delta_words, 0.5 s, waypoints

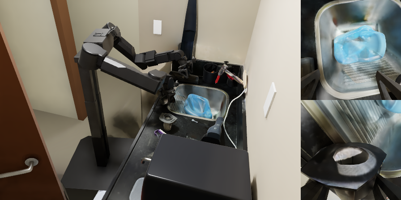R 123 917 1364, 2 100 2, 60 0 -80, 65. L 299 801 1524, 49 82 -28, -49 -1 -87, 99. Base. Camera 959, 0 56 83, 100 0 0

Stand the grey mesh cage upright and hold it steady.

R left 16 up 38 away 13 tipaway 11 ccw 2 tipright 16 close 7 L down 1 near 4 tipnear 1 B500500500
